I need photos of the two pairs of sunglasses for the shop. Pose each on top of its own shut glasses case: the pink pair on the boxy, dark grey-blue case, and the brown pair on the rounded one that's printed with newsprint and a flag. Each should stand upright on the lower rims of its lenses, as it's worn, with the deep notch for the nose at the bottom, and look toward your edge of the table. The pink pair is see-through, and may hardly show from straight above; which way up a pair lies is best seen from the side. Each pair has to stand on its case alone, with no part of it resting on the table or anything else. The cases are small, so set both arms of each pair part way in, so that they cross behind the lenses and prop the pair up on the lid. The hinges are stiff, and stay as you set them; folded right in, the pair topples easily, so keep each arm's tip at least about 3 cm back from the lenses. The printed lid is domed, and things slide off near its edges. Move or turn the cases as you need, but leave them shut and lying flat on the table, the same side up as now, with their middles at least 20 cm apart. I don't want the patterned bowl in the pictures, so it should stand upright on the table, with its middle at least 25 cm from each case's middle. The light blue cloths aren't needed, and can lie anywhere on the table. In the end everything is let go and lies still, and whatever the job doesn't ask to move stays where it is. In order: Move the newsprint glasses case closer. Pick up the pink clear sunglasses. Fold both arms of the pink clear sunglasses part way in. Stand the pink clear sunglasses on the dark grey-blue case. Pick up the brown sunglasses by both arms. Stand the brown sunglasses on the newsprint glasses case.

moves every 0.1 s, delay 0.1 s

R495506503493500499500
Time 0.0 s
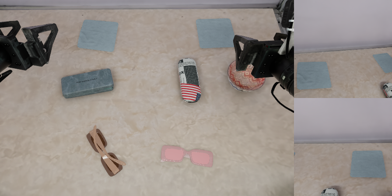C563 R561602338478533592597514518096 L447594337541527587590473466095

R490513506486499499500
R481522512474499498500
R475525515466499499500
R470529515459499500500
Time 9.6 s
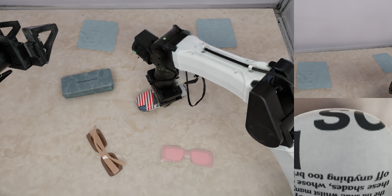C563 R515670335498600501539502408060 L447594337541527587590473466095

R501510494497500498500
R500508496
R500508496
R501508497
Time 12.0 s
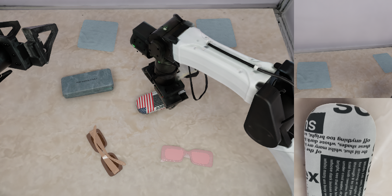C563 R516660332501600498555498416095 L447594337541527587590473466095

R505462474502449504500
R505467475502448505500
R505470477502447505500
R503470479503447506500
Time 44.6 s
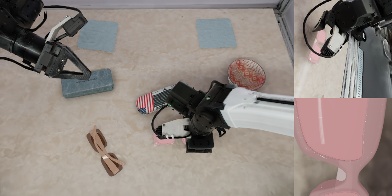C563 R535673302499600504498496600066 L471615320587541472515425436022

hold
R500500500500500500495
R500500500500500500495
R500500500500500500492
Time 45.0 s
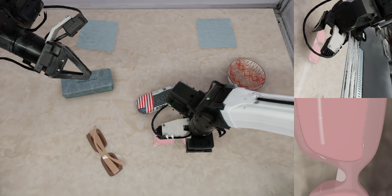C563 R535673302499600504497496600062 L471615320587541472515425436022

R500500500500500500492
R500500499500500500492
R500500499500500500492
R500500500500500500492
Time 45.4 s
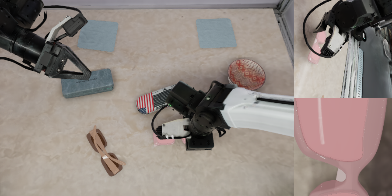C563 R535673302499600504497496600051 L471615320587541472515425436022

R500499500500500501492
R499499500500500501492
R499499500500500500492
R500499500500500500492
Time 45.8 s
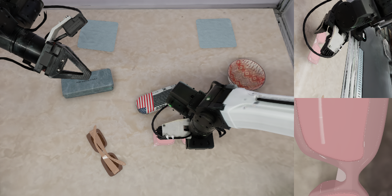C563 R535673302499600504497496600044 L471615320587541472515425436022

R500499500500500500492
R500499500500500500495
R500499500500500500506
hold
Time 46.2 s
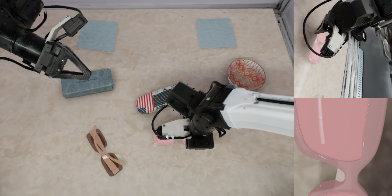C563 R535673302499600504497496600043 L471615320587541472515425436022

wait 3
R499484501
R499469501501499500500
R490449506506492498500
R480432510512485497500
R470425516519475494500
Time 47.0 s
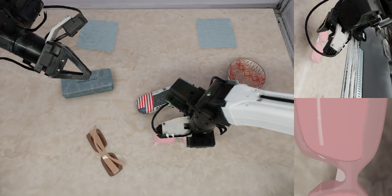C563 R534665304501600506493494600043 L471615320587541472515425436022

R466429514523467490500
R468435515525463486500
R470440517527462483500
R470444521527461481500
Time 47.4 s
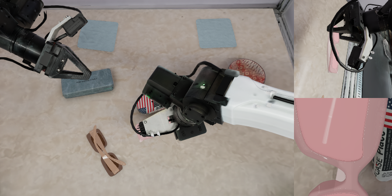C563 R520643307499595530461472588043 L471615320587541472515425436022

R468448523528461480500
R466448523529461480500
R465446523530461481500
R468452521526466484500
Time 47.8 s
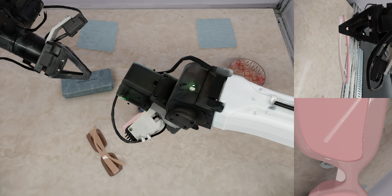C563 R510629312496585552427461557043 L471615320587541472515425436022

R471457519523471487500
R478471516517481492500
R484482511512489495500
R488489507508494498500
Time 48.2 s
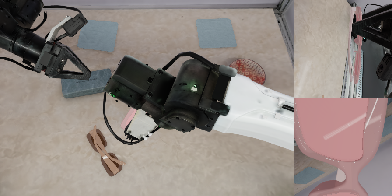C563 R505620316491577563413463532043 L471615320587541472515425436022

R489491505506497501500
R489491504505498502500
R489492504505499503500
R490493503504500503500
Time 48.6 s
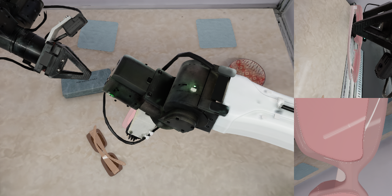C563 R504620316490575565411464528043 L471615320587541472515425436022

R493495503503501502500
R497497502
hold
hold
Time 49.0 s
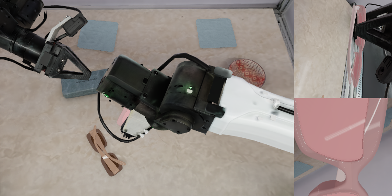C563 R502618317489573567412462527043 L471615320587541472515425436022

hold
hold
L507499495501501500500
L514499490
L526499481503501499500
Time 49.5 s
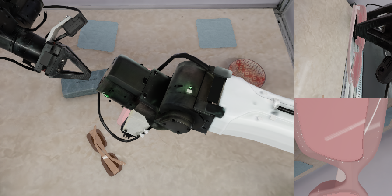C563 R502618317489573567412462527043 L472615320587541472515425436022

L537499471504502498500
L543503469504502498500
L546505477505500498500
L539510489504498499500
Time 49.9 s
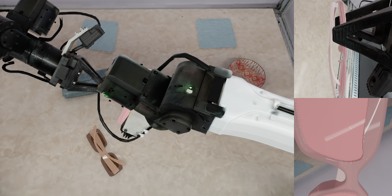C563 R502618317489573567412461528043 L484615310586540469510426434022

L531513496502496499500
L524512500502496499500
L521511500502497500500
L515508500502498500500
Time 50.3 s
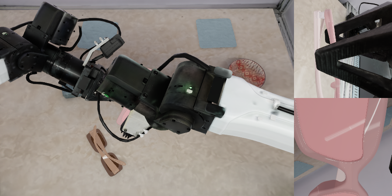C563 R502618317489573567412461528043 L492618308587540471511426434022

L510508500
L505509501
L502510501
L502511500
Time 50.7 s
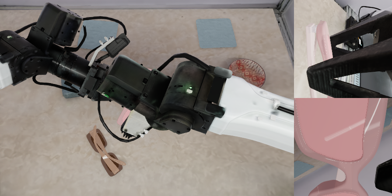C563 R502618317489573567412462528043 L494617308587539472511427432022

L502511500
L501510499
L501507499
L501505499
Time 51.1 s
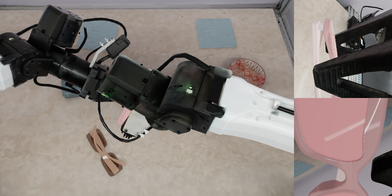C563 R502618317489573567412462528043 L494619308587540472512427432022

L501503500
L501502500
L500502500
L500503500
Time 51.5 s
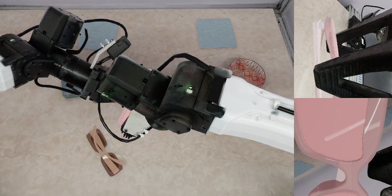C563 R502618317489573567412462528043 L494619308587541472512428432022

L500502500
L500502500
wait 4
L501500498
L503500497
L506502496
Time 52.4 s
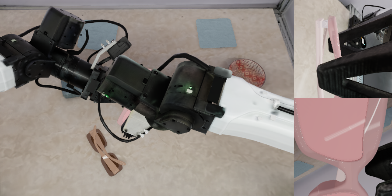C563 R502618317490573567412462528043 L494620308587541472512427433022

L508502497
L509503498
L508502500
L506502501
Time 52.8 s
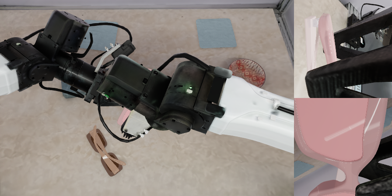C563 R502618317490573567412462528043 L497621306587541471512427433022

L503501502
L502500502
L501500502
hold
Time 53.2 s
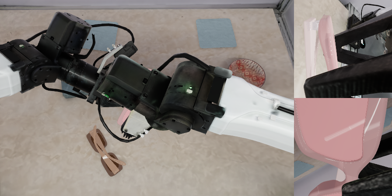C563 R502618317490573567412462528043 L497621307587541471512427433022

hold
hold
hold
hold
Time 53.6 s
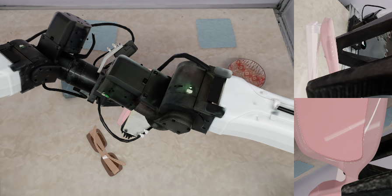C563 R502618317490573567412462528043 L497621307587541472512427432022

L500501501500500500518
L500502501500500500518
L500503503500500500511
L500500504
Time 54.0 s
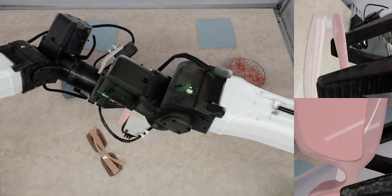C563 R502618317490574567412462528043 L497623307587542472514427433039

L500502506
L500503507
L499503508
L499501508
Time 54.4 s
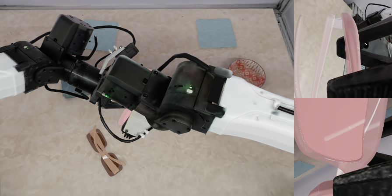C563 R502618317490574567412462528043 L498625308586542472514427434039

L499498506502501498500
L499496505502501497500
L499494505502501497500
L499494504502501497500
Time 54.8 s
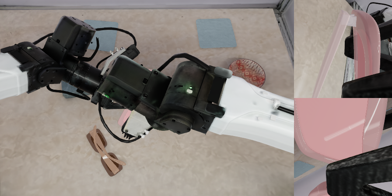C563 R502618317490574567412462528043 L498626308586542472514426434039

L498494504502501497500
L498494504502501497500
L499494504502501498500
L499495503
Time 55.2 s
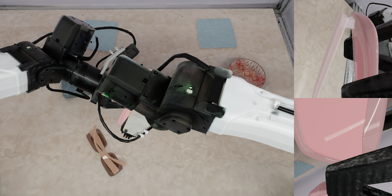C563 R502618317489574567412462528043 L498625309587542472513427433039

L500495501
L500496501
L500496500
L500497499
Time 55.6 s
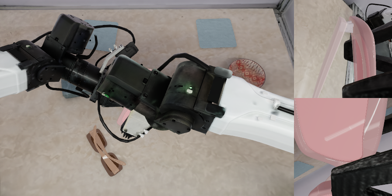C563 R502618317489574567412462528043 L498625309587541472512428432039

L500499499
hold
hold
L500496495499500500486
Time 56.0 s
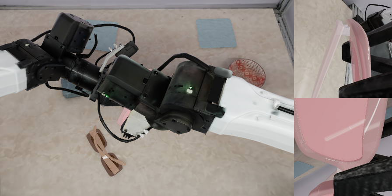C563 R502618317489574567412462528043 L498624309587541472512428432039

L500492491499500500486
L499493490500500500491
L497495489501499501500
L493498487503499501500
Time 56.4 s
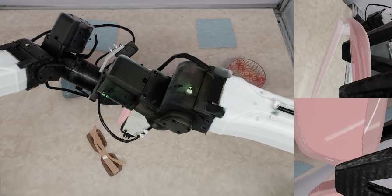C563 R502618317489574567412462528043 L498624309587541472512428432026

L491501484505498502500
L489505482506498503500
L490507484509498503500
L493507486509498503500
